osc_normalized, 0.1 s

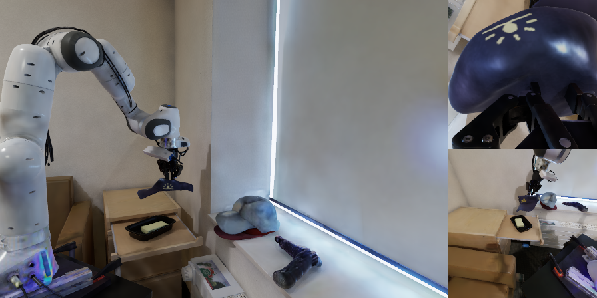R 591 -28 222, 20 15 -97, 3 99 16, 35. Camera -373 -812 524, 88 46 -13, 47 -88 2

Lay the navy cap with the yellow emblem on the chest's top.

[0.026, 0.050, -0.017, 0.011, -0.003, 0.000, 0.99]
